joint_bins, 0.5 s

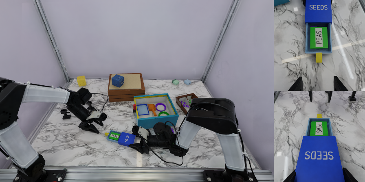R joints 63 121 33 65 -12 -4, 176 13 18, 23 90 -38, 97 -25 0, 60. L joints -22 97 53 -42 39 80, 224 192 56, -17 -61 -78, -97 25 2, 46. Camera -180 1 658, 76 -1 -64, 0 -100 1

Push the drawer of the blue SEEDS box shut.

128 128 128 128 128 128 128 128 129 130 126 129 129 122
